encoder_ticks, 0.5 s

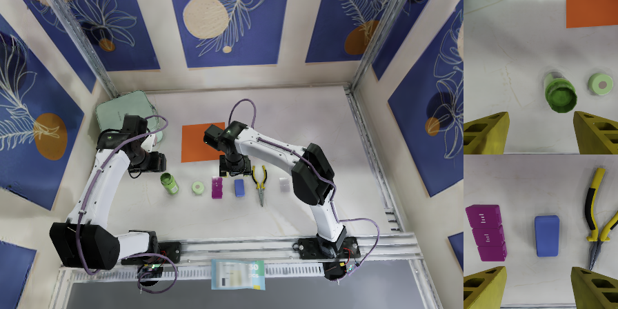R joints 52 118 103 -76 0 52, 247 3 92, -1 -1 -100, 0 -100 1, 54. L joints -5 72 68 -71 -1 -4, 251 286 169, 25 0 -97, 0 -100 0, 54. Camera -161 -7 925, 51 2 -86, -2 -100 -4
2639,3387,3220,1189,2053,2642,54,1988,2870,2823,1236,2036,1997,54

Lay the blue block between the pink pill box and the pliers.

2641,3343,3282,1104,2053,2639,55,1988,2870,2823,1236,2036,1997,54
